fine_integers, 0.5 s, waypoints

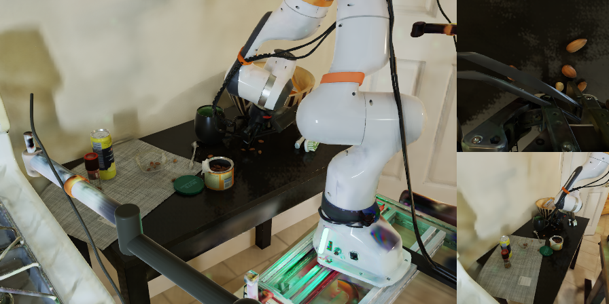R 495 -218 16, 33 6 -94, -16 99 0, 22. Camera -450 852 845, 59 -61 -52, -72 -69 0
49502,-21777,1636,-2245,27924,449,2221

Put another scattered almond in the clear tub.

49710,-21802,1510,-2121,27916,411,2230
